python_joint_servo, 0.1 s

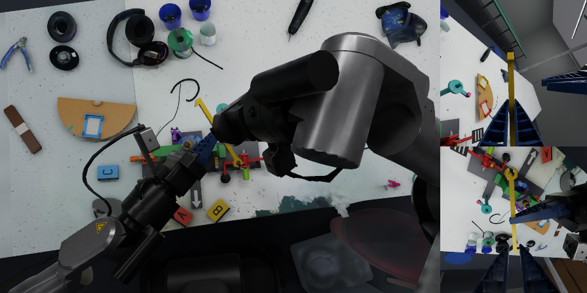R joints -60 -56 29 -118 -79 90 126, 388 -76 322, 22 38 -90, -53 82 21, 15. L joints -15 36 -52 -122 -31 22 -32, 371 -64 257, 71 -69 -12, -22 -38 90, 8. Camera 241 -57 859, 17 -2 -99, -11 -99 0
right.servo_j([-1.041, -0.982, 0.512, -2.063, -1.386, 1.576, 2.199])
right.gripper.move(0.015)
left.servo_j([-0.259, 0.626, -0.903, -2.134, -0.546, 0.382, -0.560])
left.gripper.move(0.008)

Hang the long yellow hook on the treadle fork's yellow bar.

right.servo_j([-1.045, -0.983, 0.513, -2.063, -1.386, 1.573, 2.200])
right.gripper.move(0.014)
left.servo_j([-0.260, 0.626, -0.903, -2.134, -0.547, 0.382, -0.563])
left.gripper.move(0.000)
